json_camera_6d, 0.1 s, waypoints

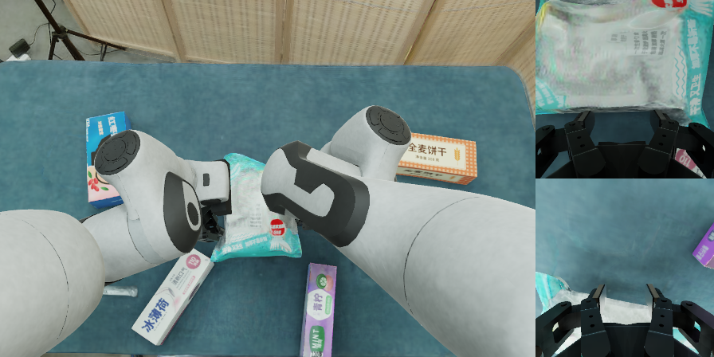R 58 61 797, -31 41 86, 22 91 -35, 44. L -98 73 796, 29 33 90, 7 93 -36, 63. Camera 852, 1 -36 -93
{"right": {"position": [0.058, 0.061, 0.797], "rotation": [0.924, -0.080, 0.373, 0.220, 0.910, -0.350], "gripper": 0.044}, "left": {"position": [-0.098, 0.073, 0.796], "rotation": [0.953, -0.169, -0.251, 0.070, 0.930, -0.362], "gripper": 0.063}}

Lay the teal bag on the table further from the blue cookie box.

{"right": {"position": [0.068, 0.063, 0.775], "rotation": [0.922, -0.084, 0.377, 0.225, 0.911, -0.346], "gripper": 0.044}, "left": {"position": [-0.067, 0.065, 0.778], "rotation": [0.952, -0.170, -0.254, 0.070, 0.930, -0.361], "gripper": 0.063}}
